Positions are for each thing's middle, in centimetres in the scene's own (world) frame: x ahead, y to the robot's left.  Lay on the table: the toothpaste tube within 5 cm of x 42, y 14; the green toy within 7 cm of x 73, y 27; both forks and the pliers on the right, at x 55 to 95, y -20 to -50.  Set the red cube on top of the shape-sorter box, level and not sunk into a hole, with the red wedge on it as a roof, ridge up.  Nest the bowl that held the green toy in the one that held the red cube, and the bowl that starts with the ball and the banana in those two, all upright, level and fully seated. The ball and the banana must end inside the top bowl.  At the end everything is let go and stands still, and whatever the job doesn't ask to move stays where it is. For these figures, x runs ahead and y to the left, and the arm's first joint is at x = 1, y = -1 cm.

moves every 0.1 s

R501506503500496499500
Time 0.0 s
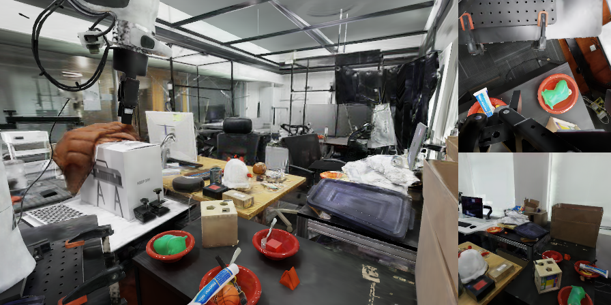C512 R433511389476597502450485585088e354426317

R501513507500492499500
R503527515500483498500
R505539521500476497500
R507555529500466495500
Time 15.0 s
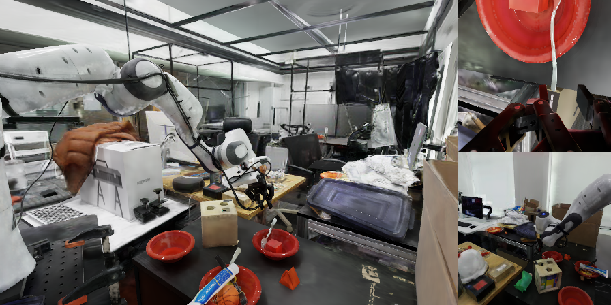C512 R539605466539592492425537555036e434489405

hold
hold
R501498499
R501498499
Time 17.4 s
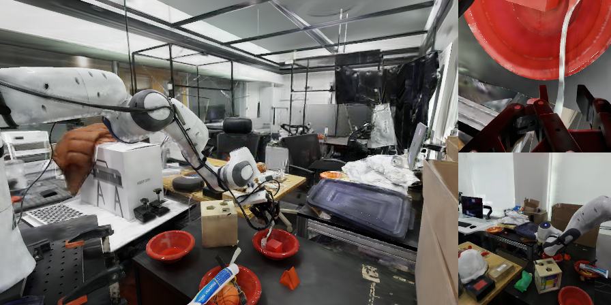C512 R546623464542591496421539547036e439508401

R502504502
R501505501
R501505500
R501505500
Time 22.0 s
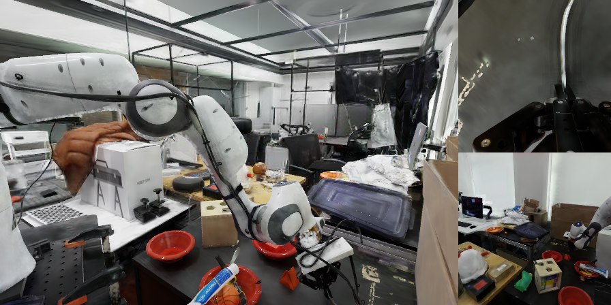C512 R570635384537592486407536490004e460504369

R511504501501499497496
R510502501
R509501501501499497533
R509501501501499498533
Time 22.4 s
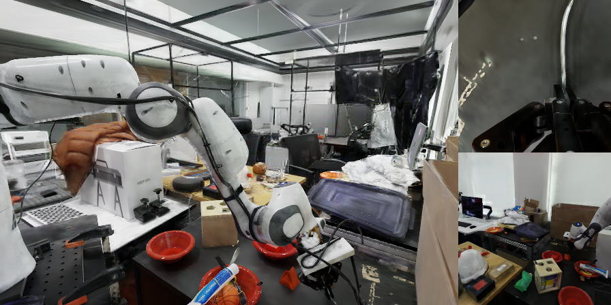C512 R572635384538591486408537489010e460506369

R507502501501499498531
R505502500501500498521
R503502500500500499512
hold
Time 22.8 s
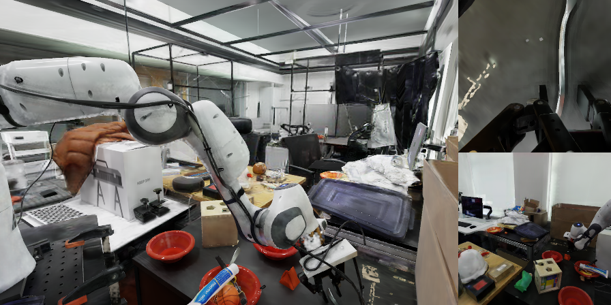C512 R573635384539591487408538488037e461508367

R500500502
R499499502
hold
hold
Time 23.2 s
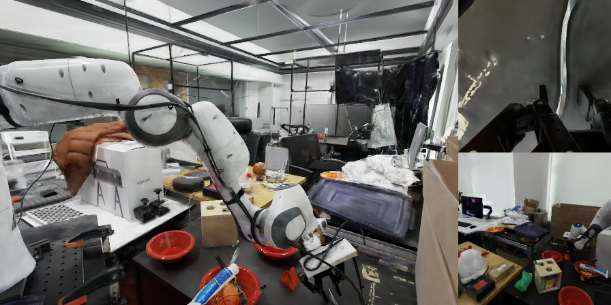C512 R574636385540591487408538488037e461508367

hold
hold
hold
hold
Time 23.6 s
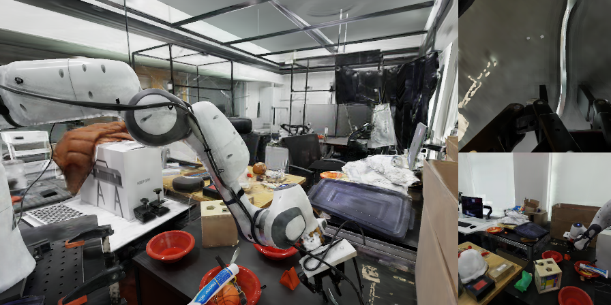C512 R573636385540591487408539489037e460508368

R498499499
R498499499
R499499498
R499499498
R499499498
R493495498
R488490498
R486479501500503501500
R485468505501506502500
R479460520503513506505
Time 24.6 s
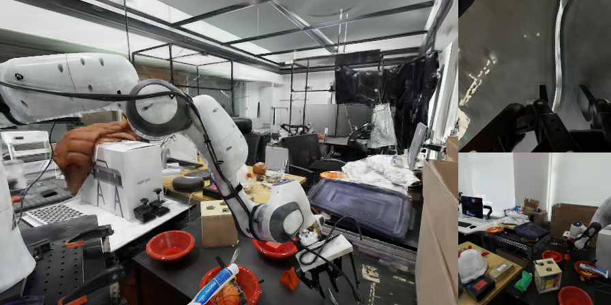C512 R571632386539591486408538492037e460503370

R472457532504519509505
R460458550507525513510
R451461565509530515507
R446466574512532516512
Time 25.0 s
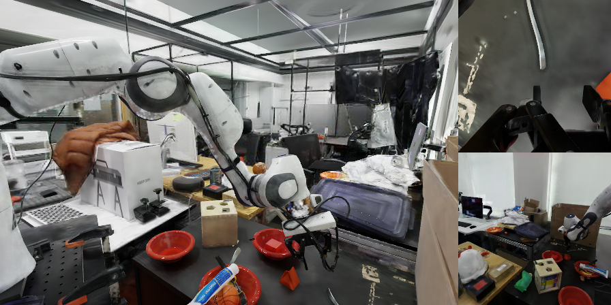C512 R563620401525595482406528518049e457492377

R445469576513533516507
R449474572514532514511
R455476568514531512506
R463481559513527510508
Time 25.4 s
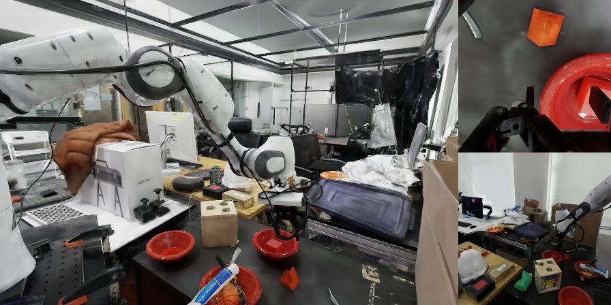C512 R548612423508599489414513550062e453485383

R470484552512524509500
R478490539511519507500
R485494529509515505500
R492497517507509504500
